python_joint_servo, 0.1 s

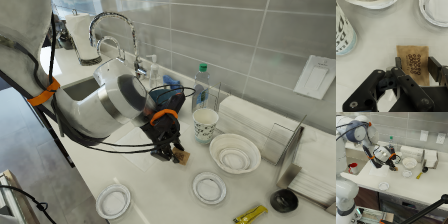R joints -11 14 -14 -137 -80 163 -56, 500 -238 41, 24 -48 -84, -94 -35 -7, 46. Camera 221 -464 497, 57 54 -62, 66 -75 -4
arm.servo_j([-0.191, 0.248, -0.244, -2.389, -1.393, 2.850, -0.983])
arm.gripper.move(0.046)

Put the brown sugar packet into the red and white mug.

arm.servo_j([-0.150, 0.155, -0.189, -2.448, -1.193, 2.749, -0.967])
arm.gripper.move(0.033)
